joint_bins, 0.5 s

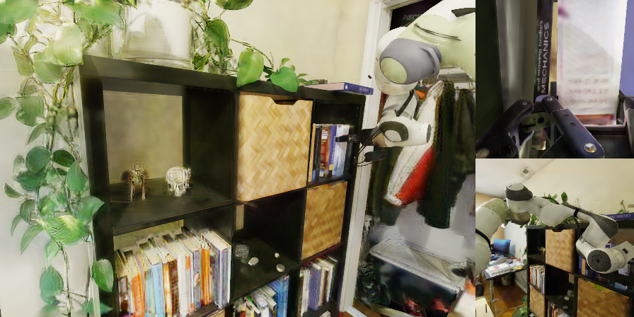R joints -152 -44 108 -122 147 110 -124, 653 -365 -205, 98 -6 -17, 7 100 0, 52. Camera 79 696 -103, 77 -61 -19, -62 -79 3

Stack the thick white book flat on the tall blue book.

151 137 94 129 84 140 157 36
